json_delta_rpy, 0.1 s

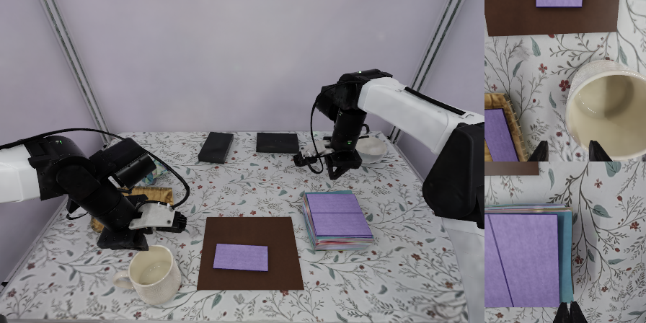R 406 -235 127, 0 0 -100, 100 4 0, 0. L 208 200 120, 13 -17 -98, -99 -3 -13, 30. Camera -81 -20 578, 77 4 -64, 4 -100 -1

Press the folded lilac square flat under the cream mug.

{"right": {"position": {"x": 0.2, "y": -0.7, "z": 0.4}}, "left": {"position": {"x": 0.3, "y": -2.9, "z": -8.8}, "rotation": {"roll": 0.2, "pitch": 0.1, "yaw": 0.0}, "grip": 0.36}}
